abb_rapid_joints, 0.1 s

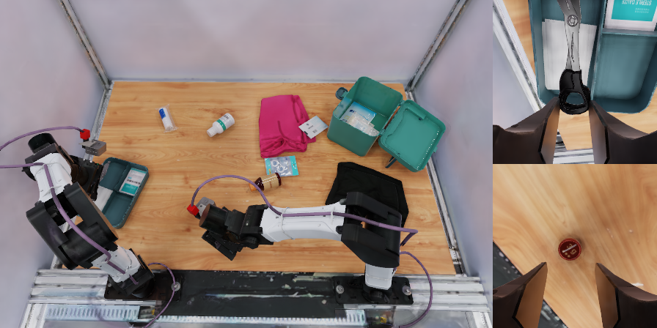R joints 76 106 69 -26 9 15, 117 79 44, 25 38 -89, 85 -52 1, 49. L joints 39 88 62 -50 13 53, 238 485 92, 32 -2 -95, -25 -97 -7, 30. Camera -170 18 979, 50 2 -87, 2 -100 -1
T_ROB_R: MoveAbsJ [75.6,106.3,69.1,-26.2,8.9,14.5], vmax, fine, tool0;
T_ROB_R: g_MoveTo 48.8;
T_ROB_L: MoveAbsJ [39.4,88.0,61.9,-49.7,12.7,53.0], vmax, fine, tool0;
T_ROB_L: g_MoveTo 30.1;

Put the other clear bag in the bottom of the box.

T_ROB_R: MoveAbsJ [75.3,107.2,70.9,-26.5,9.2,15.7], vmax, fine, tool0;
T_ROB_R: g_MoveTo 47.5;
T_ROB_L: MoveAbsJ [43.5,92.7,63.3,-50.8,15.2,58.9], vmax, fine, tool0;
T_ROB_L: g_MoveTo 0.0;
